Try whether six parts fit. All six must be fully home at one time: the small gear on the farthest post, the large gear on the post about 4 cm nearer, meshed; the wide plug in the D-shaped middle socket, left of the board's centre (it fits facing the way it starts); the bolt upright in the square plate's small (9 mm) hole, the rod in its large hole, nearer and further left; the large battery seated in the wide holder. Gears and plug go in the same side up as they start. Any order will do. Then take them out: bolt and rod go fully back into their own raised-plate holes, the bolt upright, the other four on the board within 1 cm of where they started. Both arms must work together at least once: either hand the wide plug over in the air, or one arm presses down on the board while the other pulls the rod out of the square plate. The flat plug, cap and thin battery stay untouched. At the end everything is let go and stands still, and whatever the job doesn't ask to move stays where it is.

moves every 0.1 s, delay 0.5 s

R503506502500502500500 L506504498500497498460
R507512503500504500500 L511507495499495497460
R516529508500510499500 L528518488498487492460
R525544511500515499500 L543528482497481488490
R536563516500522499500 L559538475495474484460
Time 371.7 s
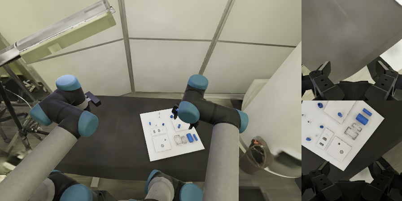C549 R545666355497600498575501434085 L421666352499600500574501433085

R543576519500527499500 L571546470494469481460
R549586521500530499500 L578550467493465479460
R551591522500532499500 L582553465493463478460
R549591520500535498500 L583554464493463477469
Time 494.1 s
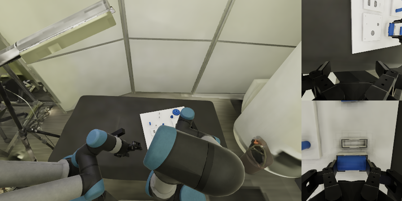C549 R552730365501600500522499402054 L481704330552585512583447518085

R500496501
R500493502
R500489502
R500486501
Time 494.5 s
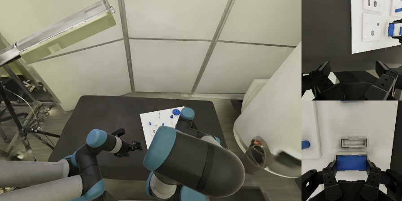C549 R552730364500600500522499402054 L481704330552585512583447518085

R500484501
R500483501
R508477502
R515472502
R537476505500498500490
R557481507500497500490
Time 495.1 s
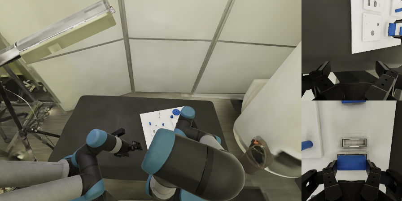C549 R552727365501600500521499402054 L481704330552585512583447518085

R563497508500496500490
R563511508500496500490
R548525506500497500490
R534534504
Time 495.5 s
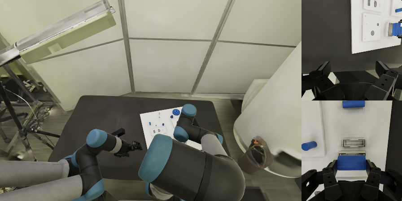C549 R555722365501600500521499402054 L481704330552585512583447518085

R520533503
R511529501
R505520500
R502513499
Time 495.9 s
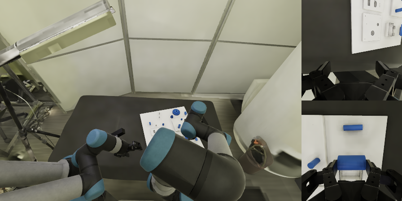C549 R569721367501600500524500403054 L481704330552585512583447518085

R500508499
R499505499
R499504499
R499503499
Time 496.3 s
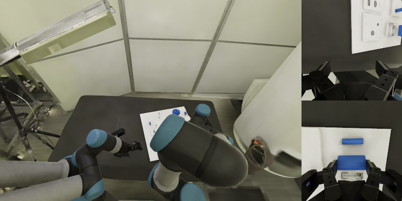C549 R574728369501600500525500403054 L481704330552585512583447518085

R499502499
hold
hold
hold
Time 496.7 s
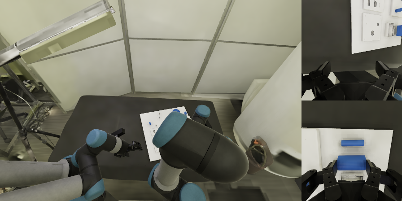C549 R574729368501600500525500403054 L481704330552585512583447518085

hold
R500499500500500500522
R500499500500500500522
R500499500500500500522
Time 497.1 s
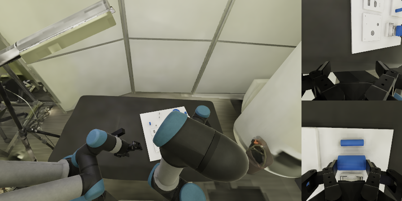C549 R574730368501600500525500403054 L481704330552585512583447518085

R500499501500500500522
R500499501501500500519
hold
hold
hold
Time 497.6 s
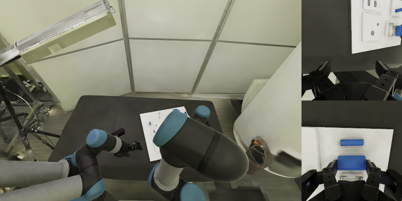C549 R574730368500600499525499403056 L481704330552585512583447518085

hold
hold
hold
hold
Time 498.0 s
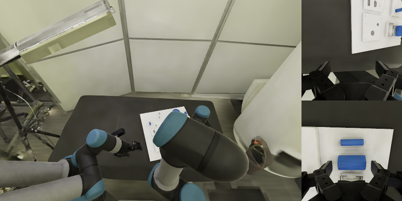C549 R574730368500600500525500403076 L481704330552585512583447518085

hold
R501494499
R500488499
R504471499
R509456499
R525446498500500500509
R540440497500500500509
R555442495500500500509
R566446494500500500509
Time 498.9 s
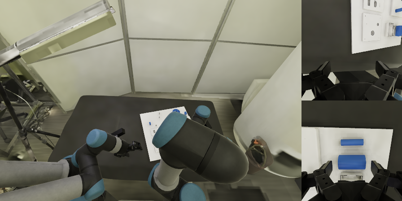C549 R574728368500600500525500403076 L481704330552585512583447518085

R565454494
R562461494
R549470495
R537477496
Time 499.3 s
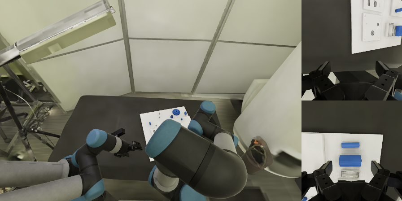C549 R580716368500600500525500403083 L481704330552585512583447518085

R524485497
R514491499
R508496500
R504498500
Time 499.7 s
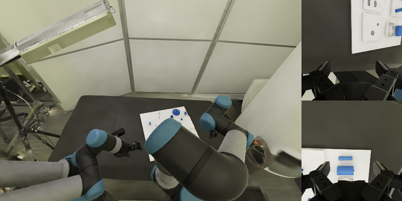C549 R595705367500600500525500403084 L481704330552585512583447518085

R502499501
hold
hold
hold
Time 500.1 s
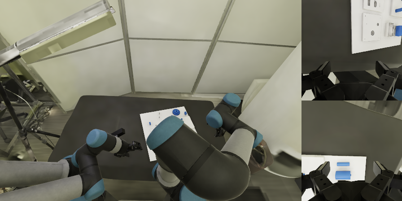C549 R601702366500600500525500403084 L481704330552585512583447518085

hold
hold
hold
hold
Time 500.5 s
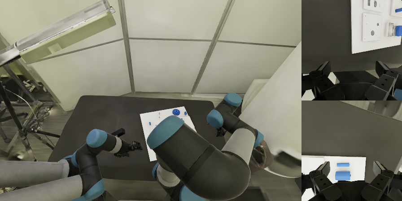C549 R601701366500600500525500403084 L481704330552585512583447518085

hold
hold
hold
hold
